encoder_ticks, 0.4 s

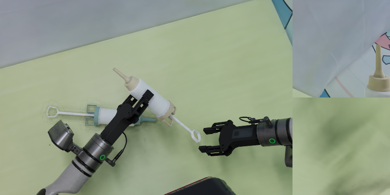R joints -23 90 -104 -103 95 60 120, 205 -157 107, 32 71 -63, -71 62 34, 48. L joints -13 -118 120 47 -157 -62 89, 351 -45 197, 45 -88 14, -56 -16 82, 42. Camera 125 43 1007, 26 -11 -96, -39 -92 0
1788,3069,868,874,3132,2729,3409,48,1895,702,3415,2581,262,1348,3060,42

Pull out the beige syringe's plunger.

1777,3054,879,864,3146,2738,3409,48,1895,702,3415,2582,262,1348,3060,0
